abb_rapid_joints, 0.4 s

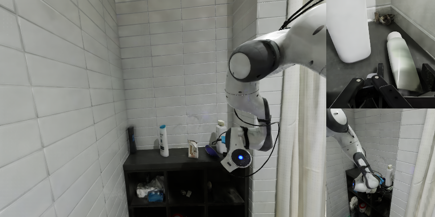R joints 3 47 -23 -117 -138 140 0, 586 -316 307, 56 -72 -41, -79 -62 0, 60. Camera 80 420 740, 89 -44 -13, -45 -89 -7
MoveAbsJ [3.4,47.1,-23.1,-116.7,-138.3,140.5,-0.3], vmax, fine, tool0;
g_MoveTo 60.2;

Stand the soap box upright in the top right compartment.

MoveAbsJ [3.6,46.6,-23.1,-117.3,-138.2,140.3,-0.4], vmax, fine, tool0;
g_MoveTo 59.8;
